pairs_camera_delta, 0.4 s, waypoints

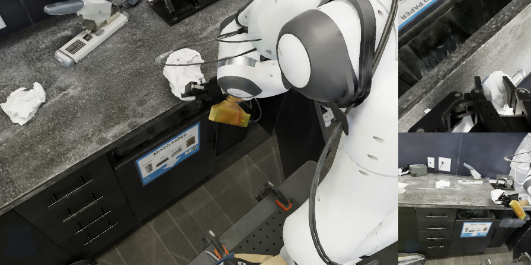R -31 -113 1089, -69 6 73, -73 -12 -68, 30. Camera 942, 0 -53 -85

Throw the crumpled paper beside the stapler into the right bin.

position x=+73 y=+9 z=+18 rotation rx=+5.5 ry=+4.8 rz=+9.0 grip=-30
